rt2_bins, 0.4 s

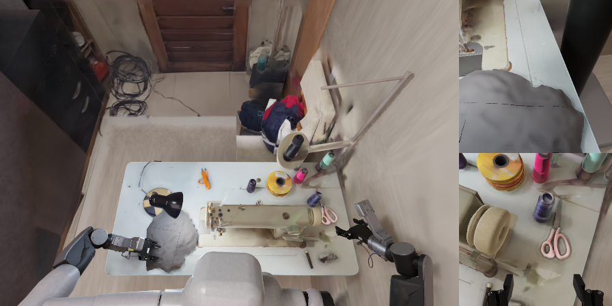R 261 -439 233, 54 17 -83, 35 -94 3, 70. L 196 322 25, -9 -71 -70, -99 14 0, 37. Camera 38 15 1215, 48 -1 -88, 0 -100 1

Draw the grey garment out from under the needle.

0 128 128 128 128 128 128 0 127 139 136 128 129 115 125
